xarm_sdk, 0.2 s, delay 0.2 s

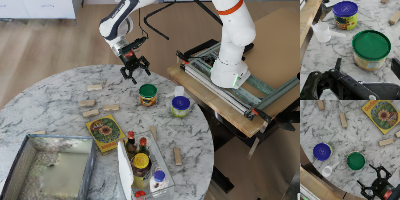R 383 -204 87, -8 82 -56, 100 6 -4, 89. Camera 984 607 1018, -42 -54 -73, -78 62 0
arm.set_servo_cartesian([382.6, -204.2, 87.3, -175.7, -55.7, 90.1])
arm.set_gripper_position(850)

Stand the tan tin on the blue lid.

arm.set_servo_cartesian([407.2, -205.3, 42.4, -179.4, -65.2, 94.9])
